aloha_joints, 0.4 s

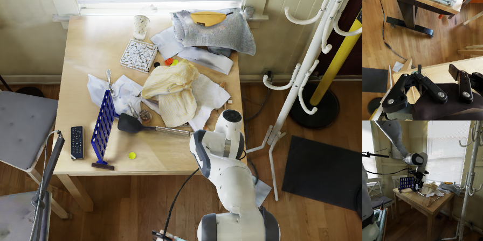R joints 12 -9 11 -143 10 123 1, 365 177 199, -21 4 -98, -26 96 10, 68. Camera -254 72 1835, 42 17 -89, 38 -93 0
[0.203, -0.163, 0.185, -2.490, 0.167, 2.149, 0.025, 0.78]

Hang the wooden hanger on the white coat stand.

[0.210, 0.043, 0.196, -2.353, 0.077, 2.259, -0.078, 0.70]
